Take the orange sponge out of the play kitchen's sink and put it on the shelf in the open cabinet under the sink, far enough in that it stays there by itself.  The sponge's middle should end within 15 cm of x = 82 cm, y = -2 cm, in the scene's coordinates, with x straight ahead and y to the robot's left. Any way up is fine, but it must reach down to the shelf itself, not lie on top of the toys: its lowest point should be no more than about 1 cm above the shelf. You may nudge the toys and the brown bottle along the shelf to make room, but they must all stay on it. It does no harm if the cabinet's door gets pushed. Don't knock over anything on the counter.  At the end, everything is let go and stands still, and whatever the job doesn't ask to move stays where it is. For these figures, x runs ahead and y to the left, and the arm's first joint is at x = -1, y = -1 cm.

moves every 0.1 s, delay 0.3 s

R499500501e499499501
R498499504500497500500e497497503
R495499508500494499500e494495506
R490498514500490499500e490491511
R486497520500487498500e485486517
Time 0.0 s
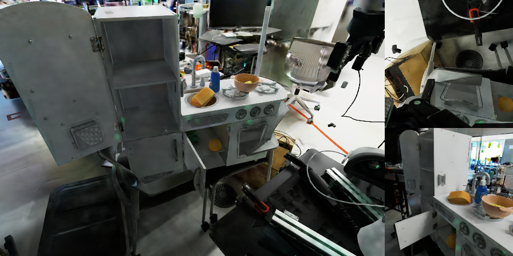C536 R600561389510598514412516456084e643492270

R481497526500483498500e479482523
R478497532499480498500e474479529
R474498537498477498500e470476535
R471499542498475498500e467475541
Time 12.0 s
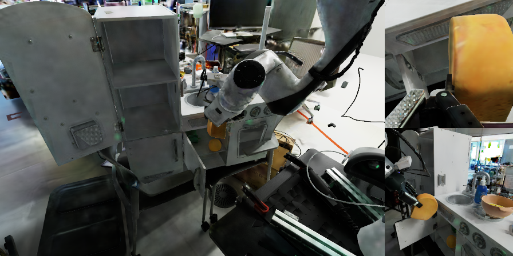C536 R522618420490576564599510503049e595487339

R493550499507486496490
R493551499507486496490
R492551498507486496490
R490552498506485496490
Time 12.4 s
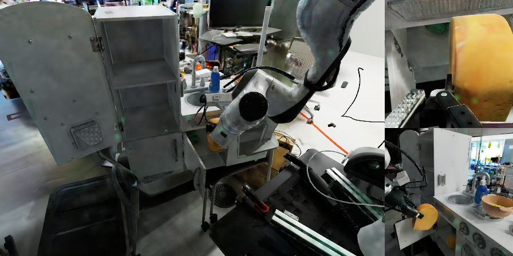C536 R523632420487572568598501519049e588493345

R489553499506484496490
R489550501506485497490
R487548509506485497490
R483545516506485498490
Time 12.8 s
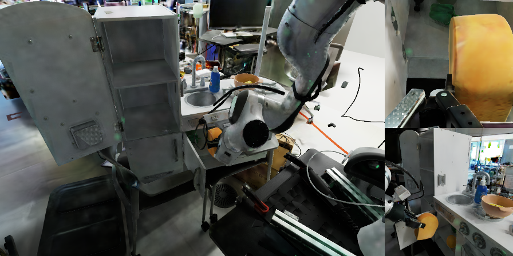C536 R522646420482567572594491533049e581501351

R481543521506486498490
R479535529505488499490
R479529535505489500490
R478522540505490501490
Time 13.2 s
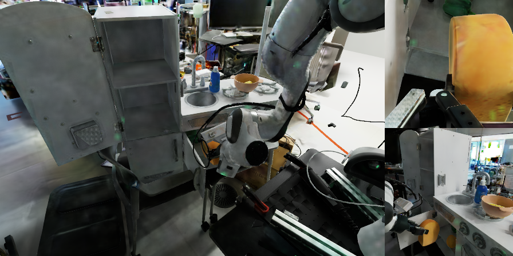C536 R519658424474562574587482546049e574511357

R484517531503492501490
R484516532503493501490
R483516532503493500490
R483515529503494500490
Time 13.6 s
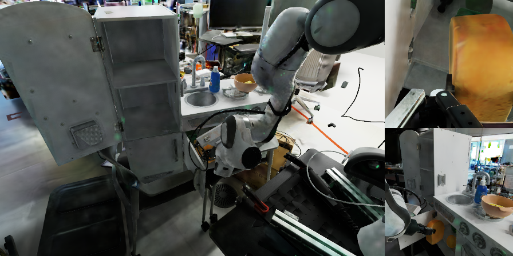C536 R513664434467556576582477552049e571521363

R485515528503495501490
R487516525503496501490
R489515522502496501490
R491514516502496501490
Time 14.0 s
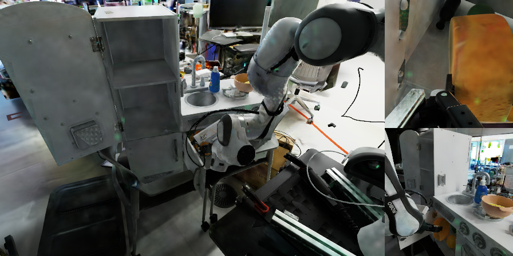C536 R509666444464552578580475554049e571528366

R493513513501497501490e492519501
R494511511501497501490e491516499
R494510509501497501490
R493509507501497502490
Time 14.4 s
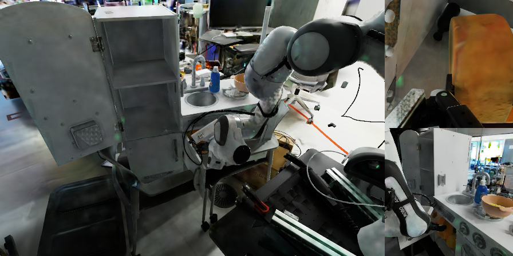C536 R506668451462548579580474554049e570534369

R492509505500497502490
R493509505500497503490
R494509505500497503490
R495508503500498503490e490510494
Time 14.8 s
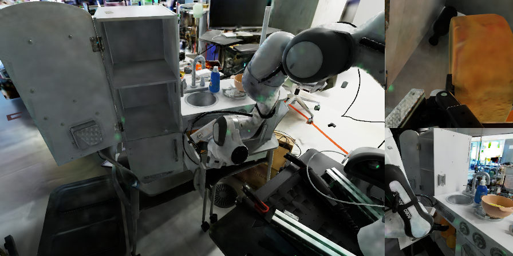C536 R505669455462546580580472554049e569537369

R497507501499498502490e491508494
R496506498498498502490
R496505496498498502490
R498506496498498502490
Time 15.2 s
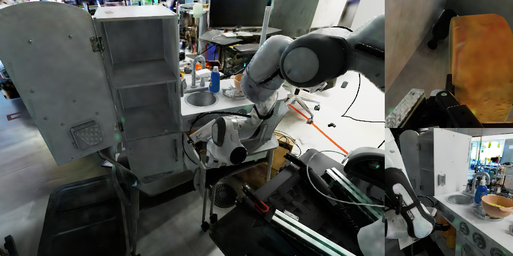C536 R504670458462544581579471553049e569540369

R499506496497498502490
R499506497497498502490
R499504497498499501490
R499503498
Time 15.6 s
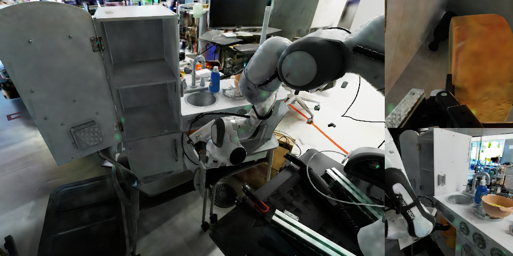C536 R503670458461544581579471554049e567540369

R499501498
hold
hold
hold
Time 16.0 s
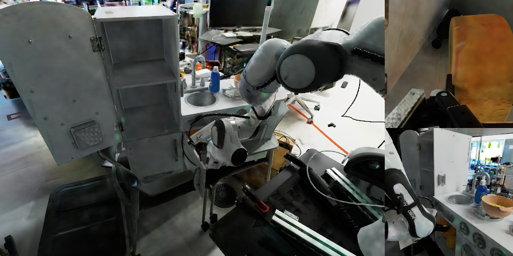C536 R503672457459544580579473555049e566541368

hold
R501500500500500500535
R501500500500500500535
R501500500500500500535
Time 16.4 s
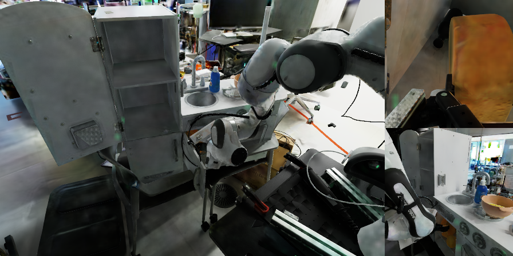C536 R503672457459545580579473555049e566541368

R501500500500500500528
R501500500500500500519
R501500500500500500511
hold
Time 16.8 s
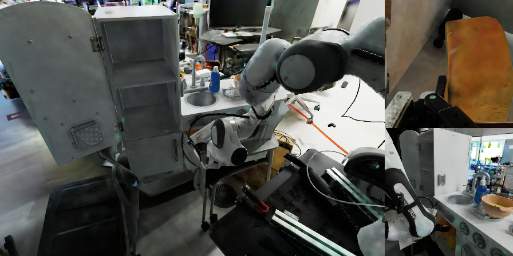C536 R503672457459545580579473555069e566541368

hold
hold
hold
hold
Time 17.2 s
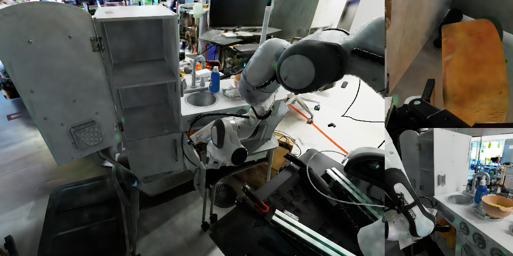C536 R503672457459545580579473555084e566541368

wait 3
R505495490499501500500
R510489480498501499500
R515482469497501498500
R518473461497501498500
R519468458497502498500
R524459451497504499500
R529452446496506500500
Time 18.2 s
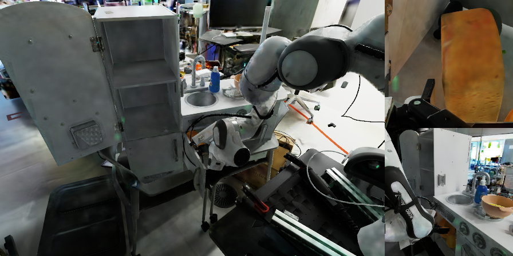C536 R506672453460547578578474556084e567538367

R533445442496508501500
R536439441497509502500
R529450457499507501500
R521463472501505501500
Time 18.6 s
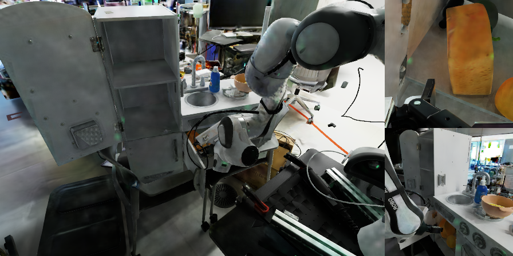C536 R511665440462552576579476556084e568525362

R514477487502504501500
R509487494503503501500
R506492497503503500500
R505494499503503500500
